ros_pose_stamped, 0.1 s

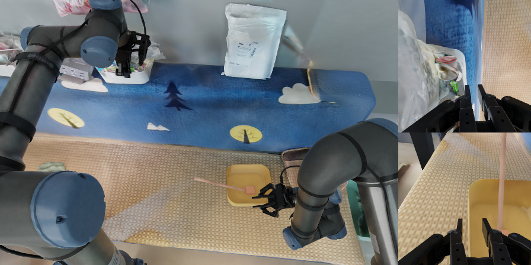R 323 -173 88, -4 79 -62, 99 10 7, 31. L 652 344 491, 12 15 -98, -99 -3 -12, 14. Camera 74 0 1121, 48 8 -87, 9 -99 -4
right_pose: {position: {x: 0.3226, y: -0.1732, z: 0.0884}, orientation: {x: -0.590, y: -0.678, z: -0.317, w: 0.303}}
right_gripper: {position: 0.0310}
left_pose: {position: {x: 0.6521, y: 0.3439, z: 0.4912}, orientation: {x: -0.717, y: 0.690, z: 0.008, w: 0.093}}
left_gripper: {position: 0.0140}

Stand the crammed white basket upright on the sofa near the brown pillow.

right_pose: {position: {x: 0.3214, y: -0.1734, z: 0.0853}, orientation: {x: -0.591, y: -0.677, z: -0.317, w: 0.303}}
right_gripper: {position: 0.0316}
left_pose: {position: {x: 0.6538, y: 0.3440, z: 0.4901}, orientation: {x: -0.717, y: 0.691, z: 0.009, w: 0.093}}
left_gripper: {position: 0.0133}
